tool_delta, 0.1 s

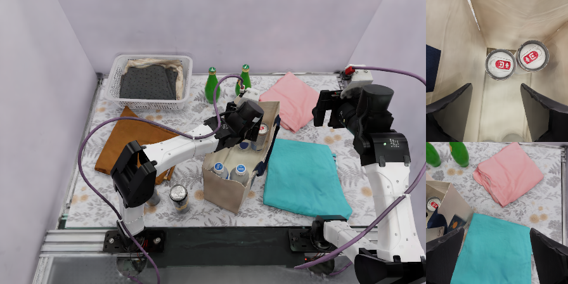R 325 628 488, -10 43 90, 99 0 11, 79. L 96 784 536, 25 59 76, 95 0 -32, 63. Camera 971, -1 86 52, 100 1 0

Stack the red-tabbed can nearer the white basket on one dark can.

R500500500500500500501 L497500502500499501499
